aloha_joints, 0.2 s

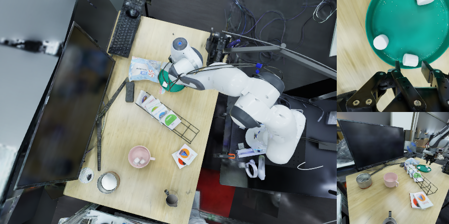R joints -19 34 -17 -108 12 138 73, 512 -363 79, -4 -1 -100, 90 -43 -3, 43. Camera 526 93 1406, 1 -13 -99, -99 -12 0
[-0.331, 0.593, -0.289, -1.880, 0.211, 2.417, 1.271, 0.49]

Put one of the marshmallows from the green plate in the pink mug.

[-0.363, 0.612, -0.255, -1.881, 0.253, 2.465, 1.217, 0.49]
